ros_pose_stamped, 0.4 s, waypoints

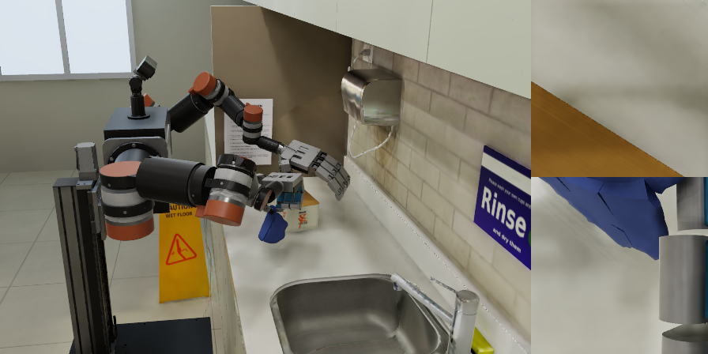R 426 -165 126, -1 -2 -100, -85 -53 2, 0, tips -99 -77 127, -86 -91 120, -50 -87 90, -26 -103 88. L 578 34 117, 18 35 -92, 97 -21 11, 144, tips -104 36 147, -158 206 126, -126 220 127, -95 235 127. Camera 173 -1768 840, 13 93 -34, 99 -14 0
right_pose: {position: {x: 0.4259, y: -0.1650, z: 0.1255}, orientation: {x: 0.874, y: -0.486, z: 0.000, w: 0.011}}
right_gripper: {position: 0.0000}
right_thumb: {thumb_x: -0.0994, thumb_y: -0.0766, thumb_z: 0.1270}
right_index: {index_x: -0.0858, index_y: -0.0908, index_z: 0.1205}
right_middle: {middle_x: -0.0498, middle_y: -0.0867, middle_z: 0.0899}
right_ring: {ring_x: -0.0263, ring_y: -0.1033, ring_z: 0.0877}
left_pose: {position: {x: 0.5775, y: 0.0335, z: 0.1170}, orientation: {x: -0.756, y: -0.623, z: -0.186, w: 0.078}}
left_gripper: {position: 0.1439}
left_thumb: {thumb_x: -0.1039, thumb_y: 0.0363, thumb_z: 0.1469}
left_index: {index_x: -0.1577, index_y: 0.2058, index_z: 0.1261}
left_middle: {middle_x: -0.1257, middle_y: 0.2198, middle_z: 0.1275}
left_ring: {ring_x: -0.0949, ring_y: 0.2351, ring_z: 0.1265}

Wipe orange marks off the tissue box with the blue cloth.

right_pose: {position: {x: 0.4497, y: -0.1741, z: 0.1258}, orientation: {x: 0.873, y: -0.487, z: 0.001, w: 0.010}}
right_thumb: {thumb_x: -0.0996, thumb_y: -0.0765, thumb_z: 0.1272}
right_middle: {middle_x: -0.0497, middle_y: -0.0865, middle_z: 0.0894}
right_ring: {ring_x: -0.0262, ring_y: -0.1031, ring_z: 0.0873}
left_pose: {position: {x: 0.5774, y: 0.0335, z: 0.1172}, orientation: {x: -0.756, y: -0.623, z: -0.187, w: 0.077}}
left_gripper: {position: 0.1445}
left_thumb: {thumb_x: -0.1037, thumb_y: 0.0366, thumb_z: 0.1469}
left_index: {index_x: -0.1582, index_y: 0.2065, index_z: 0.1256}
left_middle: {middle_x: -0.1257, middle_y: 0.2197, middle_z: 0.1275}
left_ring: {ring_x: -0.0952, ring_y: 0.2356, ring_z: 0.1262}
